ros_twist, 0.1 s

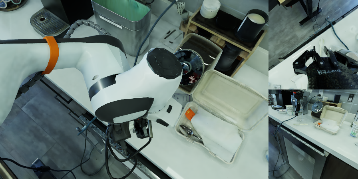R 534 -228 124, -12 10 -99, 53 85 2, 42. Camera 390 -359 752, 34 31 -89, 66 -75 -1

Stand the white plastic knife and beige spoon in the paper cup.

twist: {linear: {x: 0.084, y: -0.032, z: -0.073}, angular: {x: 0.06, y: 0.04, z: -0.04}}
gripper: {position: 0.043}
